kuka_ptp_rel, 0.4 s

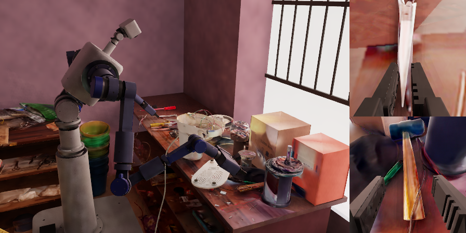R joints -64 65 114 -122 26 62 6, 540 -547 106, 79 -16 -60, -20 -98 0, 39. L joints 47 65 -69 -100 -4 52 -29, 500 502 23, 71 0 -71, -1 -100 0, 10. Camera -243 -1652 849, 36 87 -34, 93 -38 0

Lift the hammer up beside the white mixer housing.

R: PTP_REL {A1 2.59, A2 -0.96, A3 -2.57, A4 7.38, A5 1.21, A6 -4.87, A7 -2.55}
R: GRIP(38.6)
L: GRIP(32.2)
